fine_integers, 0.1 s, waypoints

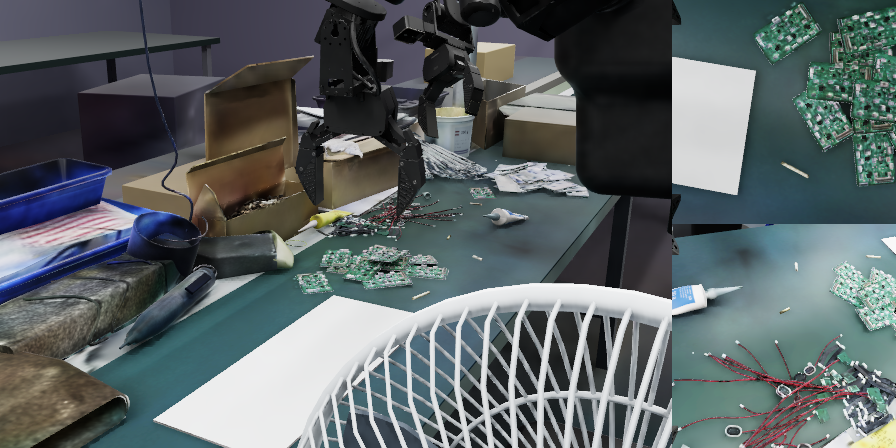R 336 -277 141, -33 51 -79, 79 -31 -53, 108. L 254 260 134, 2 -2 -100, -99 -16 -2, 108. Camera -206 1145 460, 46 -83 -32, -87 -49 0
33563,-27721,14076,-21238,-12893,189,10780,25429,26045,13441,23860,-20403,419,10780

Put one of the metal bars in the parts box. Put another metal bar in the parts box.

33520,-27639,14036,-21211,-12867,141,10780,24487,25348,13334,23659,-20620,103,10780
